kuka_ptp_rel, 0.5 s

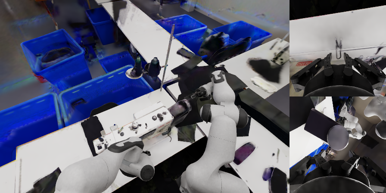R joints -43 65 -17 -59 66 41 55, 476 -566 216, 0 100 1, -50 -1 87, 85. L joints 9 20 -51 -148 100 151 9, 311 -42 52, 42 -5 -90, 12 99 0, 44. Camera 149 0 1004, 52 -27 -81, -46 -89 0

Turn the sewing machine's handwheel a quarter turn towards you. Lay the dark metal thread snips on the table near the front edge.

R: PTP_REL {A1 1.60, A2 -2.38, A3 -0.33, A4 -4.42, A5 -1.05, A6 1.31, A7 -1.91}
L: PTP_REL {A1 -1.18, A2 2.36, A3 1.44, A4 0.68, A5 2.72, A6 -1.38, A7 -1.82}
L: GRIP(43.6)
